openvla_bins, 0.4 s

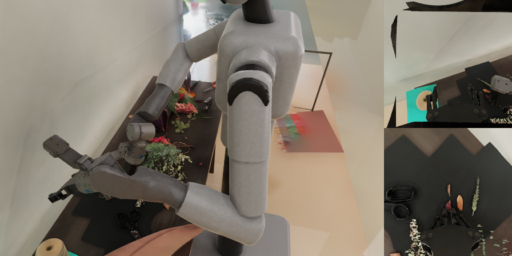R -255 229 1045, -34 85 40, -56 -52 64, 10. L -354 161 789, -70 23 68, 48 -55 68, 72. Camera 848, 0 -78 -62

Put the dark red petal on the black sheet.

128 128 127 128 128 128 18 128 128 128 128 128 128 255
